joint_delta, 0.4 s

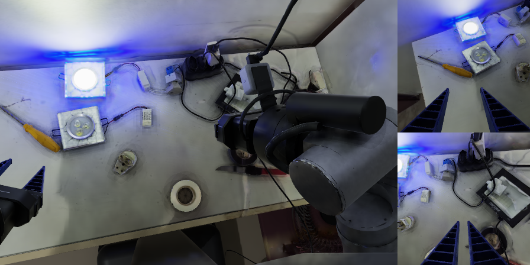R joints 11 -18 15 -148 -14 94 -69, 260 -158 110, 47 19 -86, 9 -98 -17, 16. L joints 43 33 -11 -143 18 40 93, 230 209 90, 67 -25 -70, -37 -93 -3, 55. Camera 135 6 623, 20 -20 -96, -17 -97 17

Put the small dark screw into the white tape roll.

R159366695621338649943499 L449603513494587542510499
